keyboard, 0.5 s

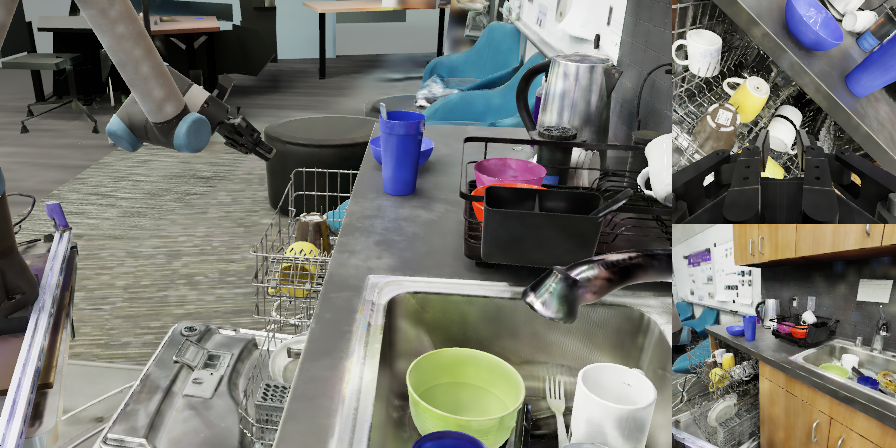R -152 410 1335, 82 57 -6, 32 -54 -77, 26. Camera 1146, 0 40 92, 100 0 0

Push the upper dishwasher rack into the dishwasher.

> a26 f117 w28 i27 e16 l17
